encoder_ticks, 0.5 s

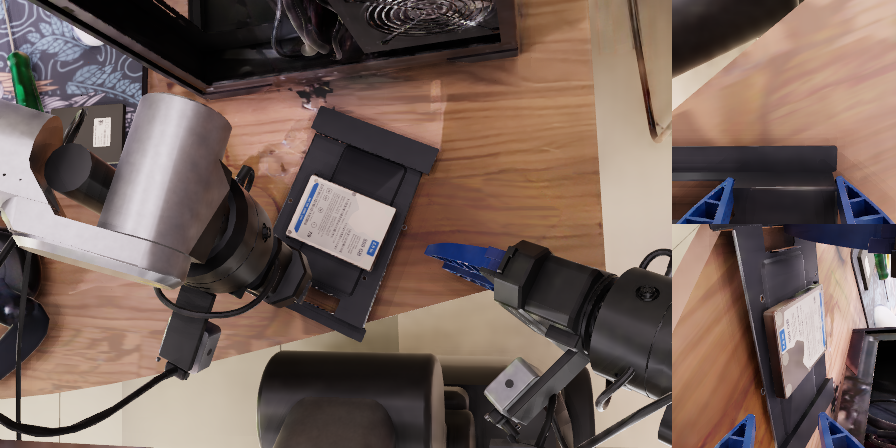R joints 31 -31 -5 -111 79 -66 -89, 184 -158 59, 32 83 -45, 35 34 87, 31. L joints -84 28 -99 -110 -100 -68 13, 169 32 23, -20 9 -98, 41 91 1, 49. Camera 157 -225 697, 10 26 -96, -3 -96 -27
2403,1700,1986,788,2950,1296,1036,31,1096,2366,924,796,910,1275,2191,49

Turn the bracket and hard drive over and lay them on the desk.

2397,1724,2003,783,2982,1310,958,31,1101,2366,931,800,916,1277,2171,7
